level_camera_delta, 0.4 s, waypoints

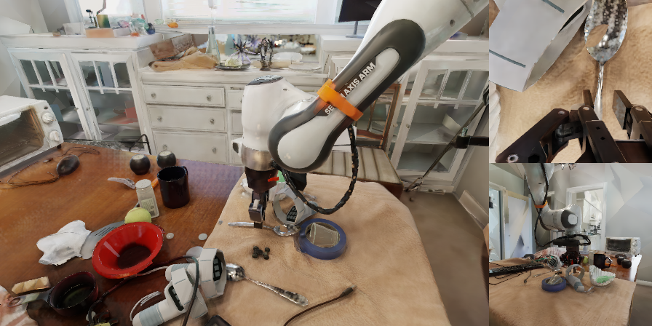R 32 467 509, -1 100 0, -26 0 -97, 28. Camera 507, -1 51 86, 100 1 0

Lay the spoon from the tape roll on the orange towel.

R501516500500501500501
